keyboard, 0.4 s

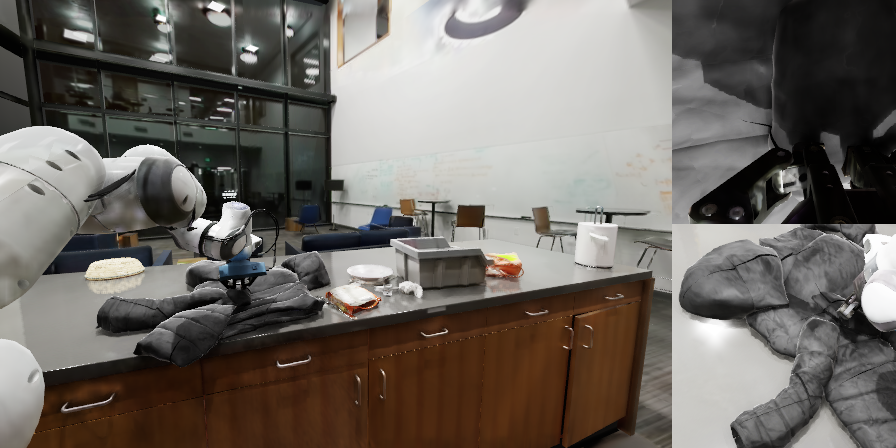R -343 363 988, -15 91 39, -93 0 -36, 12. Camera 421, 0 13 99, 100 0 0

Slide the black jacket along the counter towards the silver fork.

> x12
